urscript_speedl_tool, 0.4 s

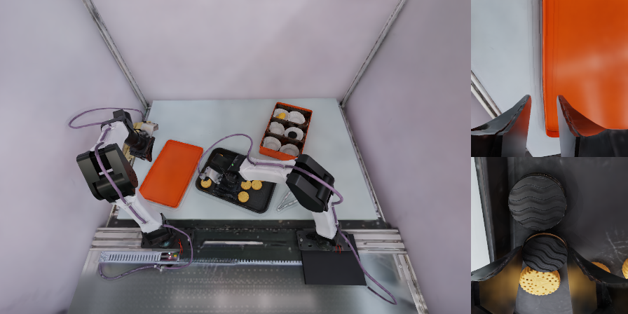R -33 835 318, -25 96 6, 26 0 97, 44. L -422 771 459, 8 97 24, 96 -1 -30, 28. Camera 857, -2 86 51, 100 3 0

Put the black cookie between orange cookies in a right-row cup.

speedl(in_tool([-0.026, 0.090, -0.164, -0.15, 0.00, 0.64]), a=5) # right
rq_move(152) # right
speedl(in_tool([0.000, 0.000, 0.000, 0.00, 0.00, 0.00]), a=5) # left
rq_move(172) # left
